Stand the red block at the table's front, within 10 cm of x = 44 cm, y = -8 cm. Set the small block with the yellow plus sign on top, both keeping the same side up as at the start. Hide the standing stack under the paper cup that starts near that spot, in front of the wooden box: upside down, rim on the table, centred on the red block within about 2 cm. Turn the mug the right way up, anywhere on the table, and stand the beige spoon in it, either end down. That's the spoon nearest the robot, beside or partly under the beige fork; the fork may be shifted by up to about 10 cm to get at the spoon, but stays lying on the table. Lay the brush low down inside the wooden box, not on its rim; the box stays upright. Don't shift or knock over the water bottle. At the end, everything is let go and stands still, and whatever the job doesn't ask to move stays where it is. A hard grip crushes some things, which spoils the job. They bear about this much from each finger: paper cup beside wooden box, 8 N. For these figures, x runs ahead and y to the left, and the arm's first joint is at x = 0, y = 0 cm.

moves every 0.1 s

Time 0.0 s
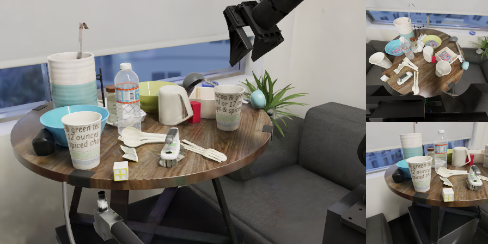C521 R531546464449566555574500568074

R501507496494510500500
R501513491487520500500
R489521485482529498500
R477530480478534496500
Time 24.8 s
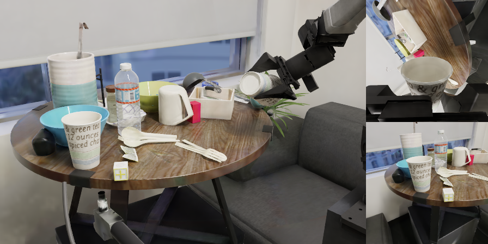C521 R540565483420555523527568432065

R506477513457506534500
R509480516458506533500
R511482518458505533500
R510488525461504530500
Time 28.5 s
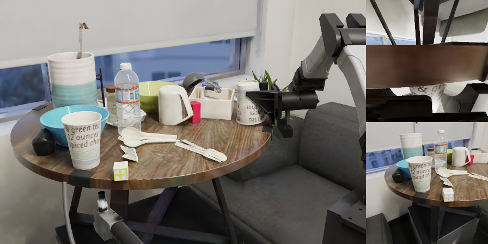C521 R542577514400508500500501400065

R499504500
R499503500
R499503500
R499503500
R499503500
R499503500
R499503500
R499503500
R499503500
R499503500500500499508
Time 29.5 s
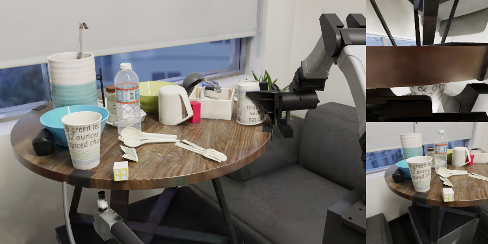C521 R542577514400509500500500400067

R499503500500500499508
R499499499501499500505
R501482499503499505500
R501480500502499506500
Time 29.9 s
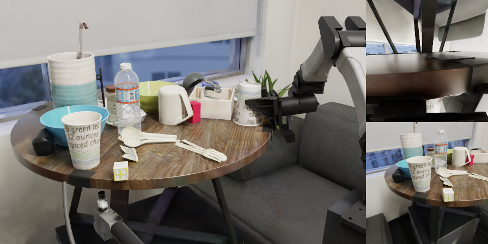C521 R541583513401515500499498400074

R501481501503499506500
R506477501502501506500
R510473501502502506500
R520465501503505505500
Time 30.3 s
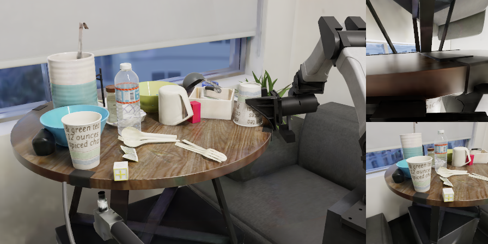C521 R542582513401514500499495400074

R528454501503507504500
R533440498506508503500
R533429497509508502500
R522424488513505500500
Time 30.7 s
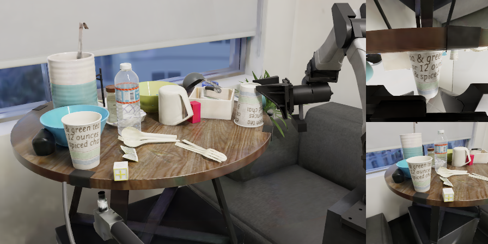C521 R550570512401514507492496400074

R511424479517502498500
R502433474524499494500
R497443472529498491500
R491459473537497487500
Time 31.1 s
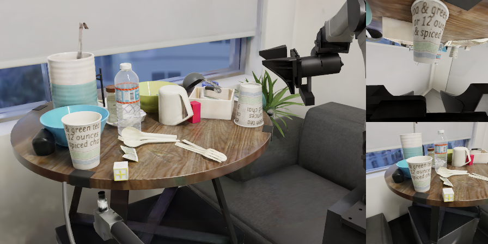C521 R551550506402517510493518402074

R488472475542496485500
R482486477548494483500
R479496481553493481500
R480504484556492481500
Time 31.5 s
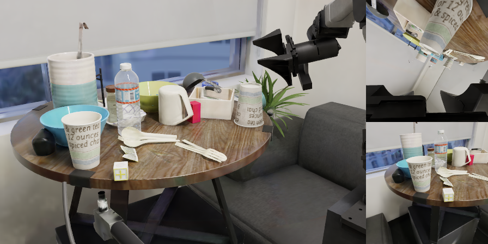C521 R544547498405527512505554416074

R481506487559492481500
R483506492560492481500
R484505494561493482500
R485504498562493483500
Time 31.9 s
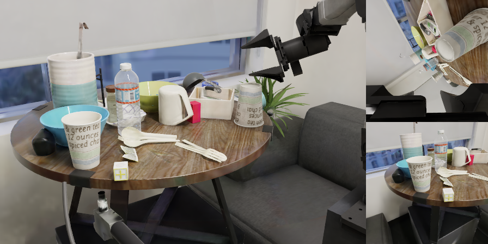C521 R537552492409537518525585453074

R486503501562493483500
R487502506563494484500
R487500509563494485500
R487497512562495486500
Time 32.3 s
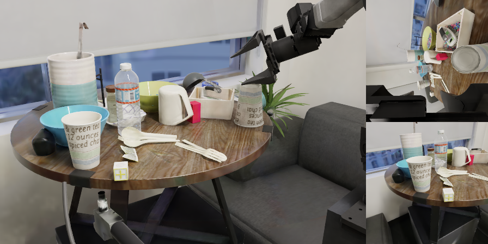C521 R531558490413539529542591502074

R487494515562496487500
R487490517562497488500
R488487518562498489500
R487482519562499490500
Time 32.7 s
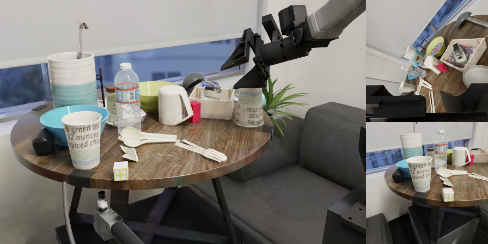C521 R526563490415533541551572547074

R487478520562500492500
R486474519561502494500
R486471518559503496500
R484476519554503498470
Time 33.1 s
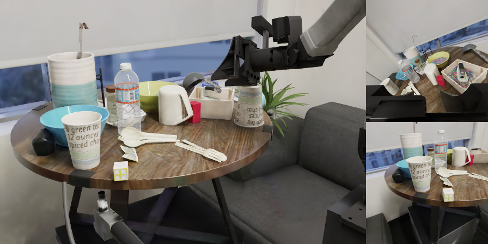C521 R520564492416518552554536576067

R483484520549503499470
R482505522538503499483
R482523519529503499505
R484527517521502499500
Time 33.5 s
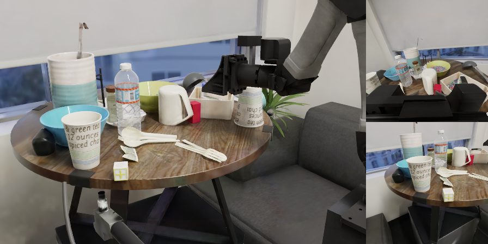C521 R512574497416507554555511583044

R486524515517501500500
R490509514514501502500
R492496514513500503500
R494482513512500504500
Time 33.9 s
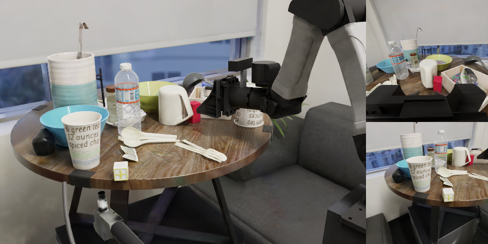C521 R510586499417508555555506583044

R496476510511500504500
R497478507509500504500
R498482505508500503500
R498484504507500503500
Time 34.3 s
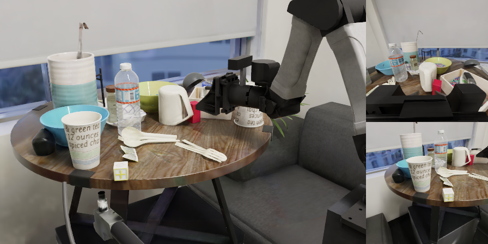C521 R509584500417504555555504583044

R498485504506500503500
R498487504505500502500
R499490503504500501500
R500495501
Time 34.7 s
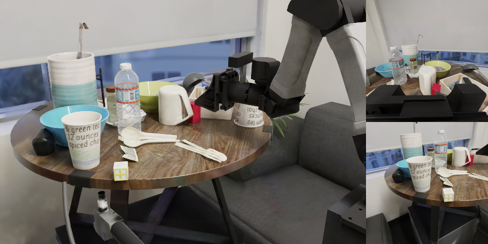C521 R509581501417500555555501583044

R501498500
hold
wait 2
R496502502499501500500
R492504505498502500500
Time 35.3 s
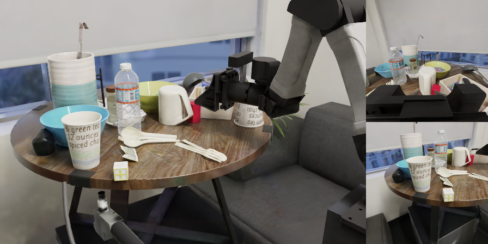C521 R508580502417499555555500583044

R484505509
R479509511
R478516512496501498500
R479521512495501498500
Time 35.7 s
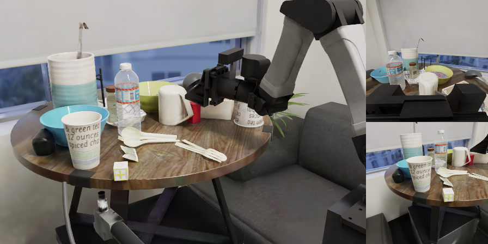C521 R501578505417495555556498583044

R483520511495501498500
R487518510495501498500
R493516506495501498500
R497514503495501498500
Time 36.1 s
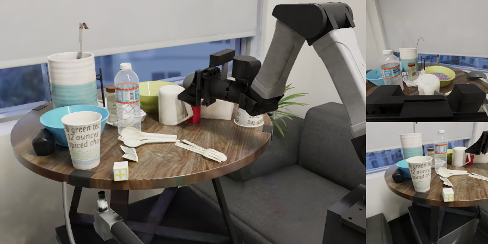C521 R497579508417495556556498583044

R500515501495500498500
R500516499495500497500
R500515499495500498500
R500515500495500498500
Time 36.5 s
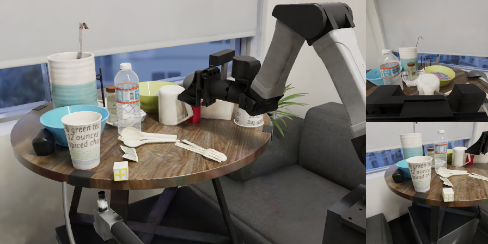C521 R497580508417496556556499583044

R500513500496500498500
R500510500497500498500
R500504500
hold
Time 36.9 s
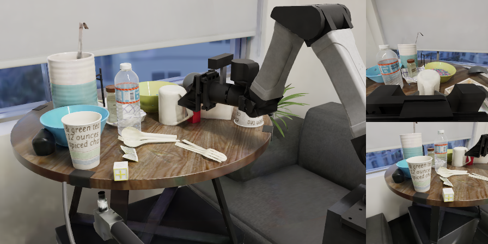C521 R497583508417500556556500583044

R499498500
R499498500
R500498500
hold
hold
R499498500
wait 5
R500499500500500501460
R500499500500500501460
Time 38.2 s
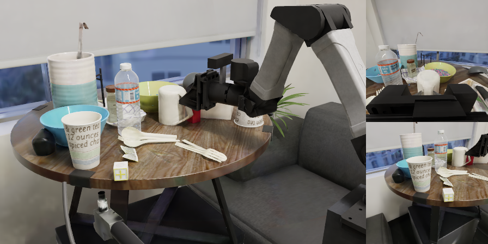C521 R497583508417500556556500583024

R500499500500500501470
R500499499501499501481
R500499499501499500481
R500499499501499500481
R501498498499501499490
R502498496497502498490
R503485488497502496490
R503472479497502495490
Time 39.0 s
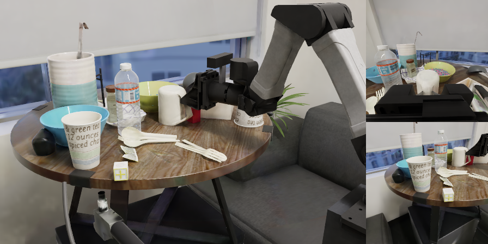C521 R497583507418503558558501582019

R508462466497502492490
R510453458500502491490
R515450452504502489490
R519448450508503487490
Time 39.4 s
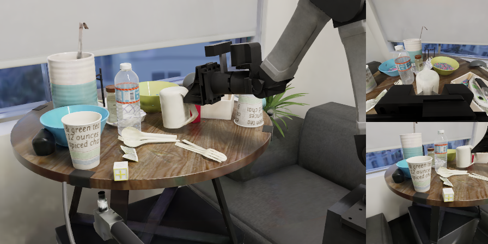C521 R500576491419518556557501582019

R523452452511504483490
R525459454512504479490
R527467460514504474490
R530474464514503470490
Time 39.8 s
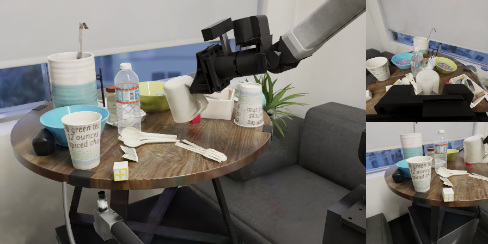C521 R504565474423530557554482582019

R531479471516503465490
R530479477517502462490
R526471483521500461490
R523462486524498461490
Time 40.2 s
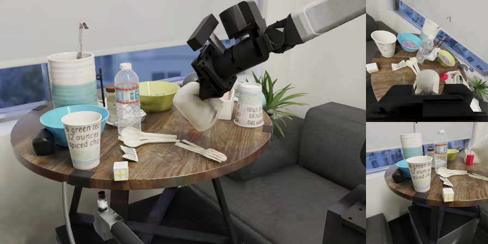C521 R509566463437552558538455581019

R521455488527496462490
R519452489528495462490
R517455491529494462490
R514459492529493461490
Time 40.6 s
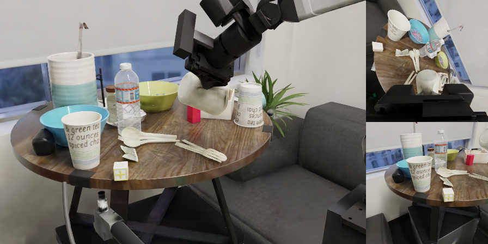C521 R510556455450559563507430571019

R509470494530493461490
R507479495530493460490
R504487496530494460490
R501488497531494462490
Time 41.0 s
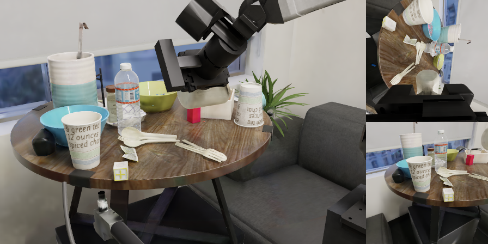C521 R509557450464561571469421552019

R497492498532494464490
R495494498532495465490
R494498498533495465490
R492502496534496464490
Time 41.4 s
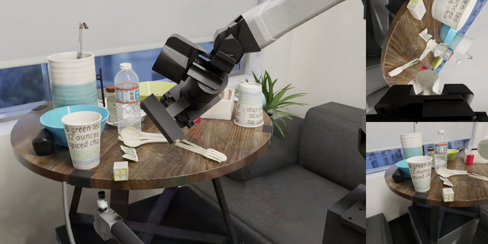C521 R504564446477555580435430529019

R490503494534496465490
R490505491535496464490
R488505489536496465490
R486504487536496465490
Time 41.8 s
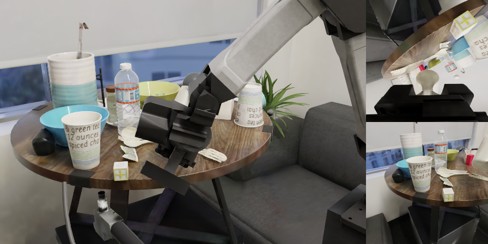C521 R500575442486541590410456506019

R485505486535496468490
R482506484534496471490
R483505485530497478490
R484504487527498483490
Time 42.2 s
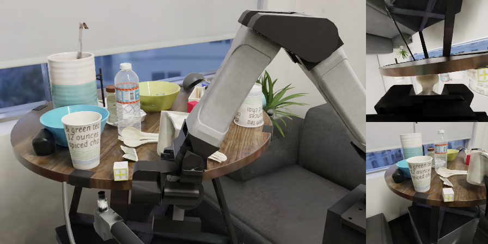C521 R495589438490525596401488492019

R488500491522499490490
R492498494519499494490
R496500496512500497490
R497504497509500499490
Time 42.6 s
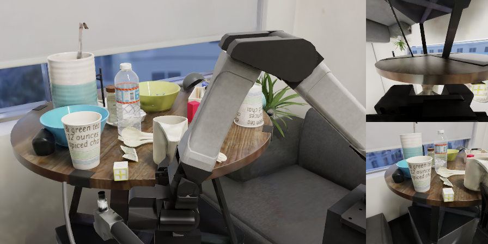C521 R493592436490512599401497490019

R499505497506500499490
R499507498504500499490
R499506499
R499505499
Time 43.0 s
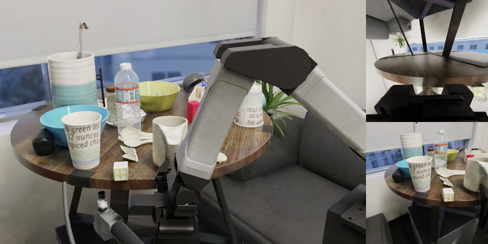C521 R493593436490507599401497490019

R500504499
R499504499
R499504499
R499504499
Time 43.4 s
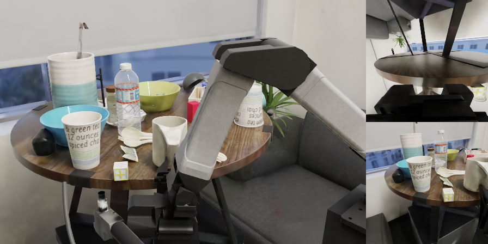C521 R492593436490507599401497490019

R500504500
R500503500
R501503500
R501503500
R501503500
R501503500
R501503500
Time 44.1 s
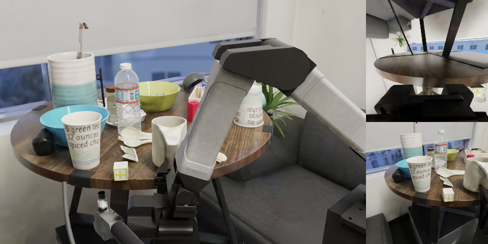C521 R492593436490507599400498490019

R501503500498500499527
R501503500499500499527
R501502500499500499526
R501498501501500500505
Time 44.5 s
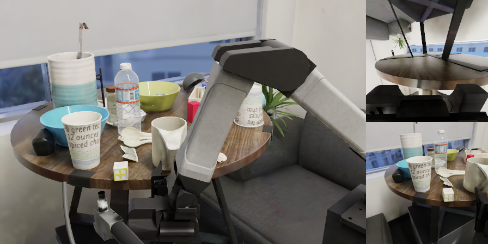C521 R492595435489510599401499489047

R501495501
R501494501
R500493501
R499493501
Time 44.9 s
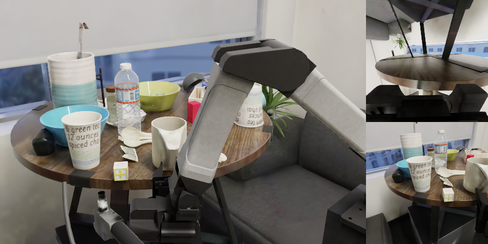C521 R492595435489510599401499489046

R500492494502499502500
R500490488502497502500
R503487476502493501500
R505483464502489501500
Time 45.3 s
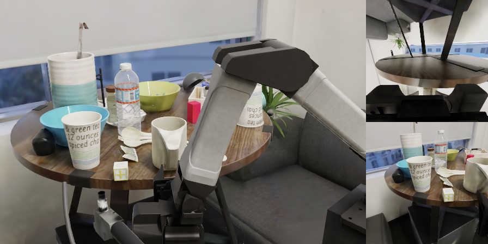C521 R493596431485510598401501485046

R512471464501488501500
R515461468500489502500
R524446483499493504500
R531439492497495505500
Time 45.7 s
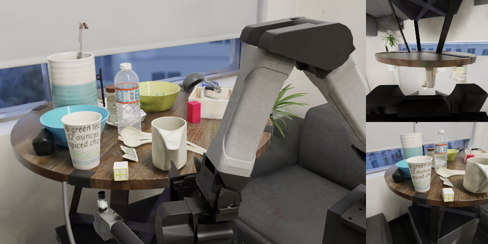C521 R499584422473510596404501473046

R537440503493498508500
R539446509490499509500
R535460515484502514500
R533471520480504516500
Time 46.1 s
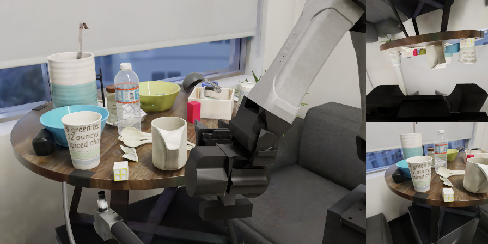C521 R511565424471515594405485473046

R527486527475509521500
R526497533472514525500
R523508539470519528500
R519514538468521532500
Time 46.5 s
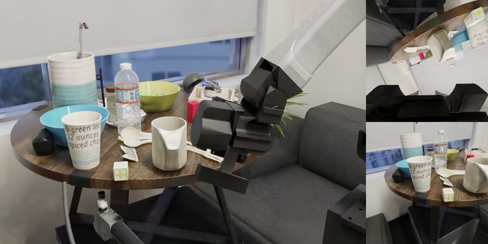C521 R519563435479532592410458494046

R515514536468523537500
R512514534469524540500
R510515531471525542500
R508516529472526542500
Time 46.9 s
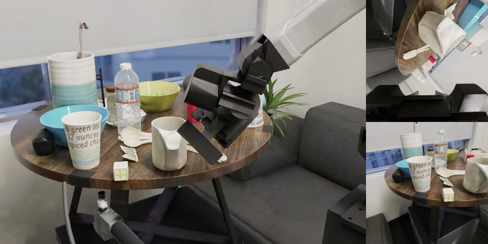C521 R525567448489551586433432531046

R504516527473526544500
R500514525475526546500
R495513524477526547500
R492511523479526548500
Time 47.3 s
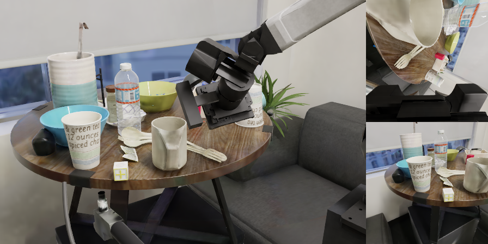C521 R529573458490565576476425561046

R488509524480525548500
R485507524482525548500
R481504525483524549500
R478501526484523549500
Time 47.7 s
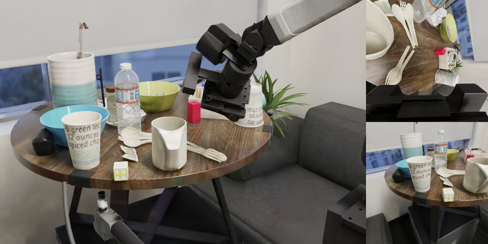C521 R529578466482571568525437573046

R476498527486522548500
R476496529487521547500
R475496531488519544500
R475497534488518541500
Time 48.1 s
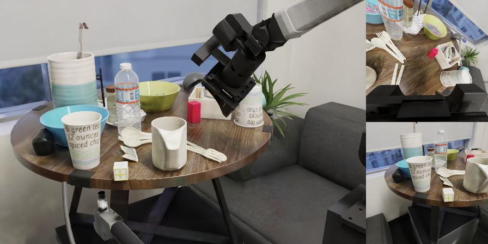C521 R527579476469570565563464569046

R473500538489515536500
R471501542490513531500
R468501547493511525500
R466499551495509521500
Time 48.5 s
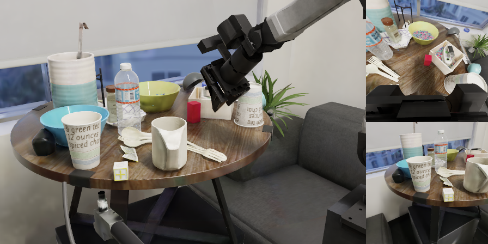C521 R522582489462567564579488560046

R467497549497506517492
R469496545498504513492
R477495534499503509500
R482496525500502507500
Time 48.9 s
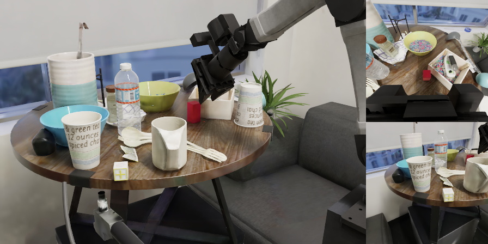C521 R513582502458563565583497556039

R490498513499501505500
R495500508499501504500
R497500506499501503500
R498500506499502503500
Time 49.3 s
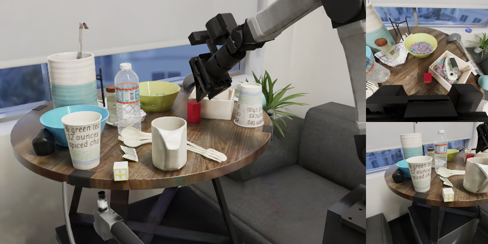C521 R512581503457563565583498556039

R498500506499502502500
R498500506
R498500505
R500500503
